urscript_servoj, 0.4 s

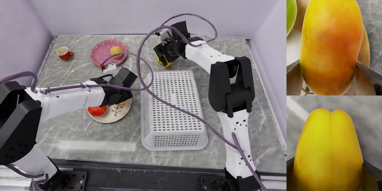R joints 18 141 115 -22 -12 -21, 573 -94 35, 56 41 -72, 66 -75 9, 64. L joints -38 104 61 -22 -32 -55, 348 118 34, 62 20 -76, 39 -92 8, 56. Camera -12 -25 680, 49 5 -87, 4 -100 -3
servoj([0.3062, 2.4522, 1.9994, -0.3821, -0.2177, -0.3584]) # right
rq_move(66) # right
servoj([-0.6642, 1.8190, 1.0728, -0.3757, -0.5662, -0.9597]) # left
rq_move(88) # left

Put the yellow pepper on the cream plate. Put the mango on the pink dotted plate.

servoj([0.3066, 2.4161, 2.1665, -0.5854, -0.2157, -0.3583]) # right
rq_move(129) # right
servoj([-0.6717, 1.7302, 1.2448, -0.6405, -0.5691, -0.9683]) # left
rq_move(163) # left
